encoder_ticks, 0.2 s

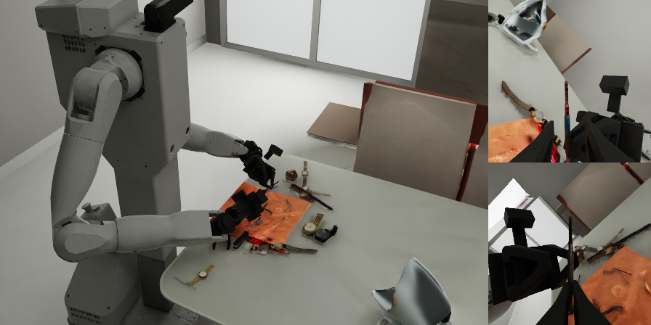R joints 2 -39 34 108 -65 -16 32, 427 4 130, 30 95 1, 71 -22 -67, 5. L joints -22 6 -6 -115 36 29 35, 437 33 151, 63 -78 1, -59 -46 67, 29. Camera 910 -1437 1292, -29 77 -56, 93 35 0
2075,1604,2433,3271,1310,1867,2411,5,1796,2112,1975,735,2459,2381,2443,29

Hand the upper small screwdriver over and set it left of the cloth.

2075,1604,2433,3274,1309,1866,2412,0,1806,2104,1968,740,2451,2382,2431,27
